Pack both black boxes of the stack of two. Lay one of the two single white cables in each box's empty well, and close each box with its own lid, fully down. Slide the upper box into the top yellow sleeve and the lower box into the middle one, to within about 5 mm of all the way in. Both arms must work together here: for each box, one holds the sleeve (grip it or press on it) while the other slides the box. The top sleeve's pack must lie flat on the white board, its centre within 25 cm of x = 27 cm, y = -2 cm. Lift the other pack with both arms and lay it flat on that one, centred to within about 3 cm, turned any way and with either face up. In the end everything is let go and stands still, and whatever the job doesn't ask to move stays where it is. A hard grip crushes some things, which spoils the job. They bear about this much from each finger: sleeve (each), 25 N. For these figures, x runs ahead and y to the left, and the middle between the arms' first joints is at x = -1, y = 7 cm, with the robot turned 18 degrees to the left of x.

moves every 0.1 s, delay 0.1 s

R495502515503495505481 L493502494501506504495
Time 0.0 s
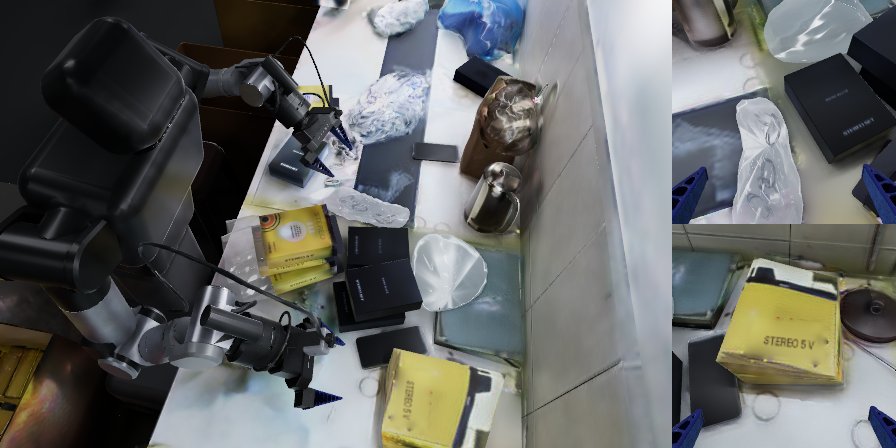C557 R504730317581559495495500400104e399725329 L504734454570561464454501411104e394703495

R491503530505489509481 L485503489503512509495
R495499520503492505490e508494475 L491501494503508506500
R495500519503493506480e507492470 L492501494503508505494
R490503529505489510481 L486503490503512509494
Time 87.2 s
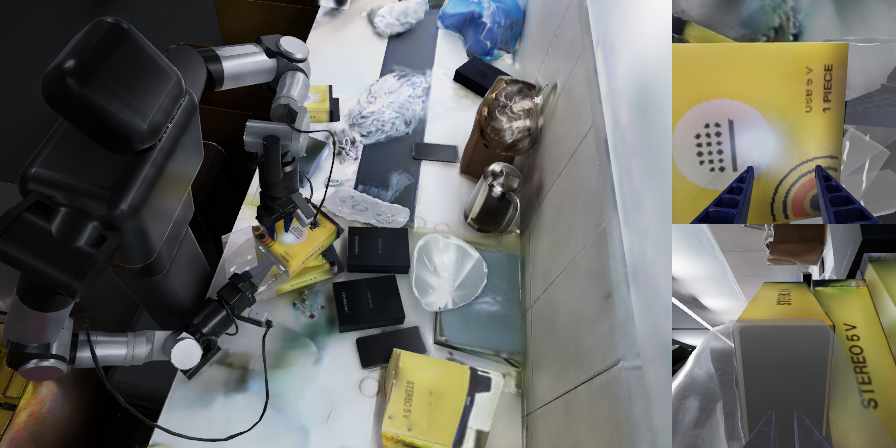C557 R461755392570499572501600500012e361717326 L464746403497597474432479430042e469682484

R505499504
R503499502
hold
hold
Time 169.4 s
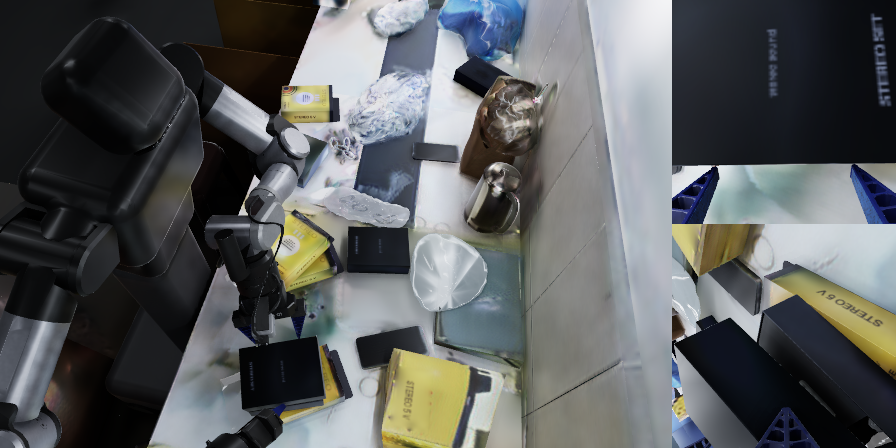C557 R473752305547566558438572468000e383685276 L468748336518587453402512485089e468699428

R495499498 L499498493499501498500
R495499498 L499499493
R495499498 L498499492
R496499499 L499498493e505491497
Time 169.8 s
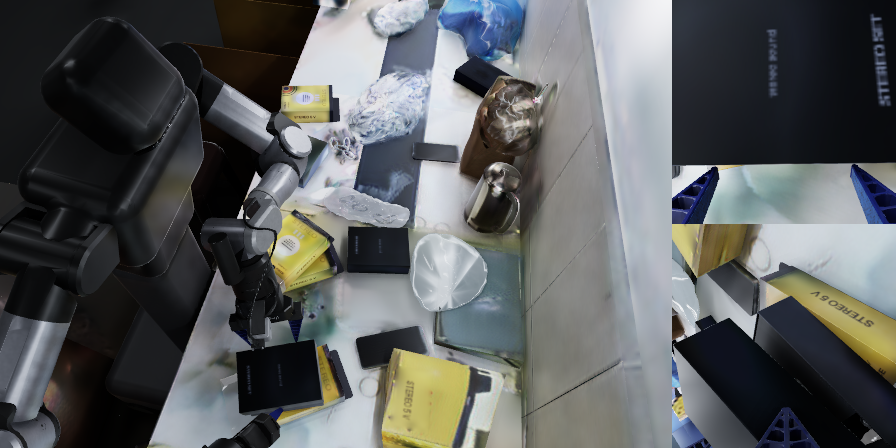C557 R472752303547566558438572469000e383685276 L467748334518587453402513486089e469696426

R497499501 L500498495e506491499
R497498503 L501498497
R498498503 L501499497
R498498503 L501499497
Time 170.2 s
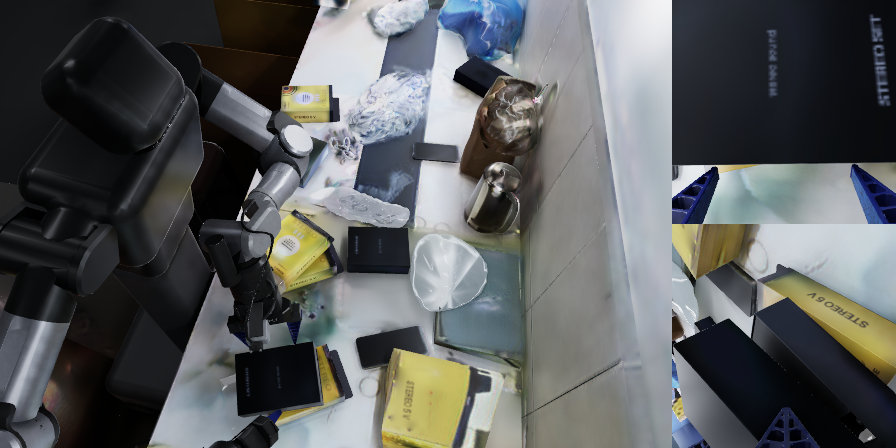C557 R472753302547566558438572469000e383685276 L466748333518586453402513486089e470694426

R498499503 L501499497
R498499503 L501498498
R498498503 L501498498
R498498503 L501498498
R498499503 L502499498
R498499503 L502499498
R498498503 L502499498
R498498504 L502499498
R498499504 L501499498
R498504505502498501500 L501504499
R498510506502498501500 L501509501
R498514507 L502512501500500501500
R498514507502499501500 L502512501e503497503
R500507508 L503507502e505494504
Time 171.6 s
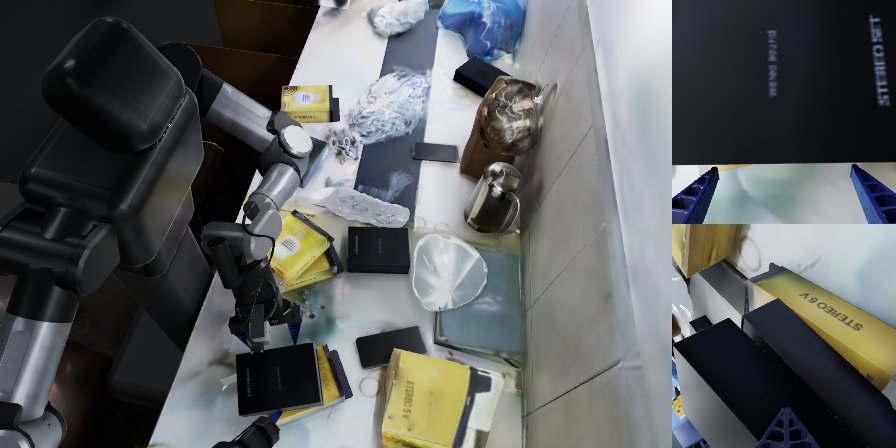C557 R472758303547565560438572469000e384687277 L466753334517587454402512486089e470695427

R502501508 L505501503
R503499508 L506498503
R502500509 L505499503
R501501507498499501500 L504502502497500501500
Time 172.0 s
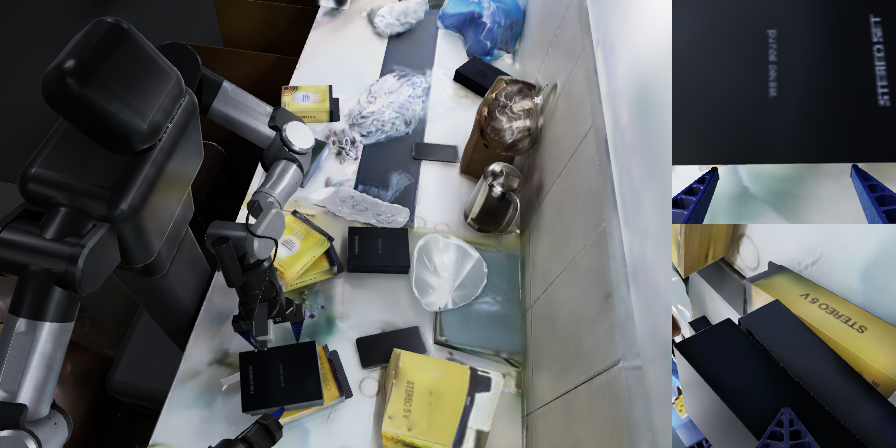C557 R473758305546565560438572470000e385688278 L467753336518587454402513486089e472694430

R499502506496498503500 L503506500494499503500e503502515
R499502505495498503500 L502508500493499503500e502503517
R498502505495498503500 L502508501493500503500
R498502506495498504500 L502508501493500503500
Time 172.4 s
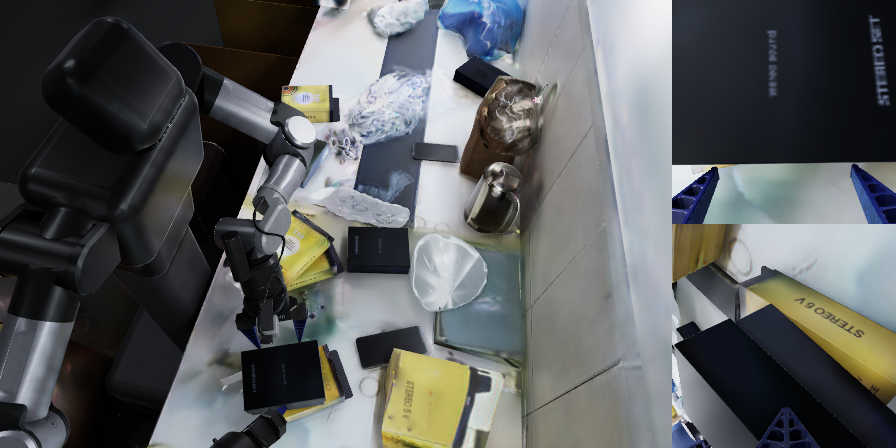C557 R473760306544571555435567464000e386686277 L468756337514584447401507485089e472695435

R499502505495498504500 L503507500494500502500
R498505505497499502500 L502508499496500501500
R498509504 L501510499
R497511503 L501511498
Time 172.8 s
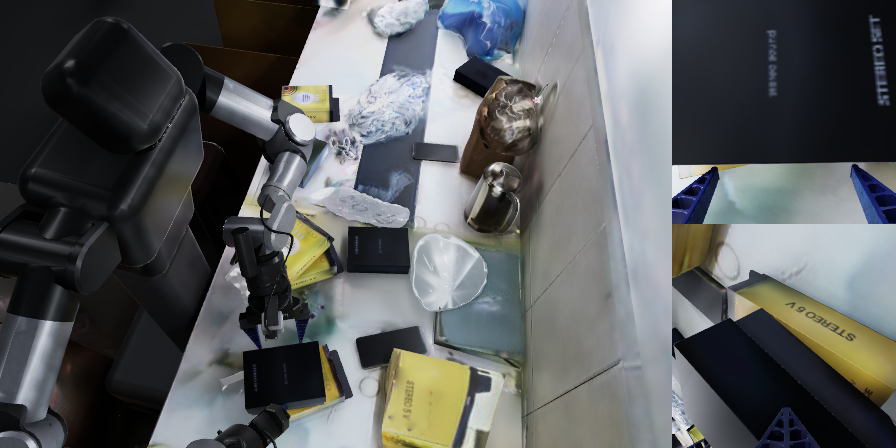C557 R474762306541575551433563461000e387685276 L468760338512581443401503484089e471698440

R497512503 L501510498
R498510502 L501508497
R498509502 L501507497
R498507502 L501506497
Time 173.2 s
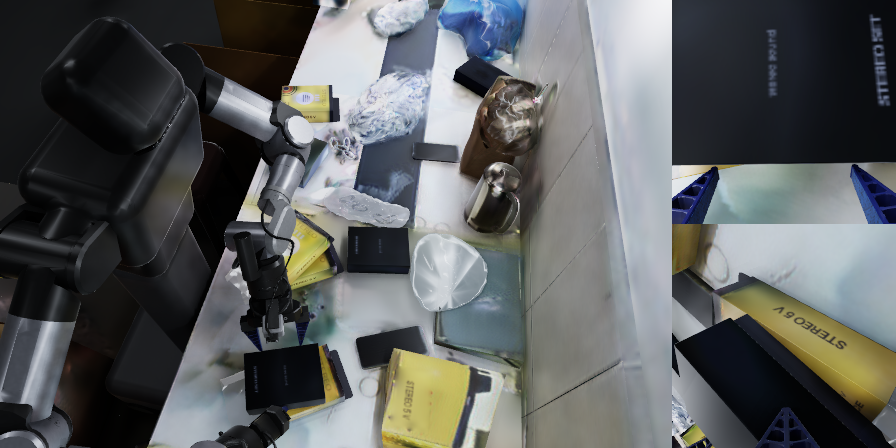C557 R474765306542575551433564461000e388687277 L468764338512581443401503484089e470700440

R497505502 L501503497
R497504502 L501502498
R498505503 L501503498
R498506503 L501504498
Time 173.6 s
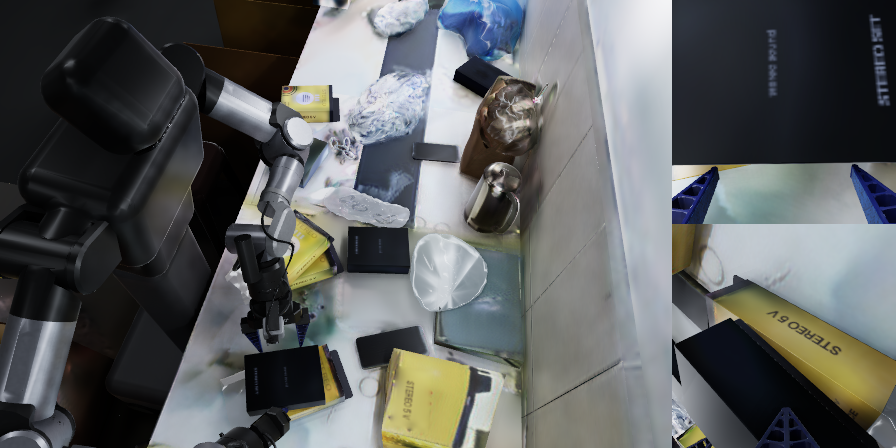C557 R473767306542575551433564461000e388689278 L468766338512581443401503484089e469701440

R498506502 L501504497
R498504502 L501502497
R497502502 L501500497
R497501503 L501500498
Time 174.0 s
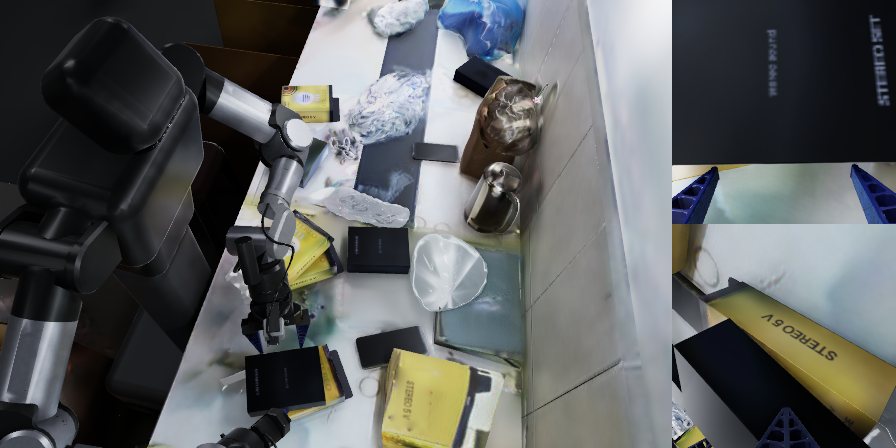C557 R474769306542575551433564461000e389690278 L468768337512581443401503484089e469701440

R497501503 L501499498
R497501503 L501499498
R497501503 L501499498
R497501503 L501499498
R497501503 L501499498
R497501503 L501499498
R497501503 L501499498
R497501503 L501499498
R497501503 L501499498
R497501503 L501499498
R497501503 L501499498
R499499495 L500498506
R500498488 L499496513
R493496485501503495514 L499493525502495503491
R484494486501507490513 L499492535505491506491
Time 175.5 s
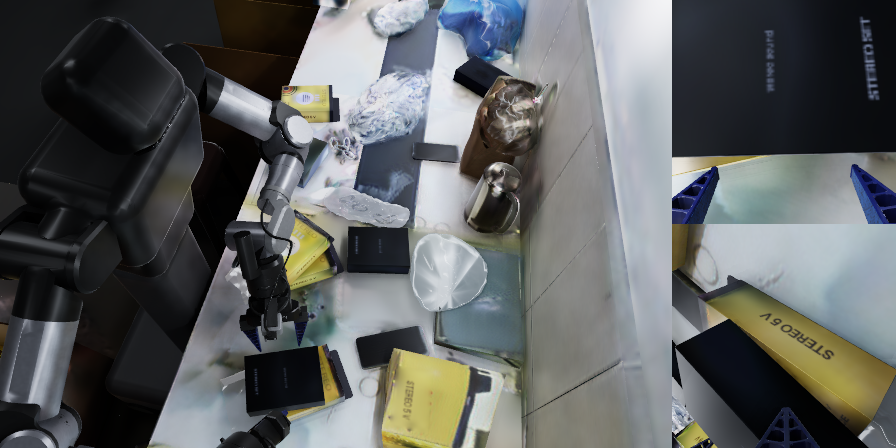C557 R474767304545572553436567463003e386690279 L467766342512581443402502482086e469701444

R479498490501507492509 L499491529504492505494
R481496491502506492513 L499491529504491505488
R481494489502507490513 L498490534505490506489
R481498489501507492508 L500491530504492505494
